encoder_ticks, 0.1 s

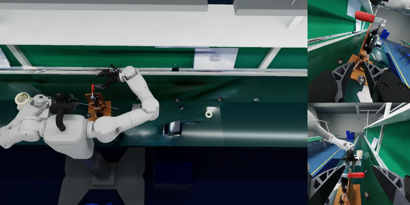R joints -10 -25 -2 -92 71 -4 63, 407 -84 362, -5 96 -26, 100 5 0, 73. L joints 93 -35 -67 -106 -44 15 -46, 342 84 177, 23 -90 -37, -90 -34 27, 31. Camera -487 -469 1817, 45 0 -89, 1 -100 1
1931,1763,2031,1001,2854,2005,2762,73,3109,1652,1281,842,1551,2220,1520,31

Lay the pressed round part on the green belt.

1931,1763,2031,1001,2854,2005,2762,74,3131,1662,1275,822,1553,2209,1541,37
